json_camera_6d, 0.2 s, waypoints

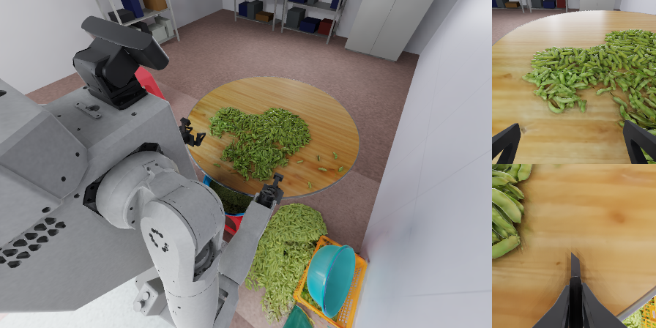R 152 138 1004, 34 -7 94, 88 38 -29, 11. L -264 -176 1053, 50 -47 73, 85 42 -31, 89. Camera 906, 0 -59 -80
{"right": {"position": [0.152, 0.138, 1.004], "rotation": [0.341, -0.921, -0.189, 0.877, 0.384, -0.289], "gripper": 0.011}, "left": {"position": [-0.264, -0.176, 1.053], "rotation": [0.161, -0.777, -0.608, 0.852, 0.421, -0.313], "gripper": 0.089}}

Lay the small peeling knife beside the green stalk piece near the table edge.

{"right": {"position": [0.152, 0.116, 0.975], "rotation": [0.338, -0.920, -0.198, 0.877, 0.385, -0.289], "gripper": 0.007}, "left": {"position": [-0.265, -0.174, 1.054], "rotation": [0.161, -0.777, -0.608, 0.852, 0.421, -0.313], "gripper": 0.089}}
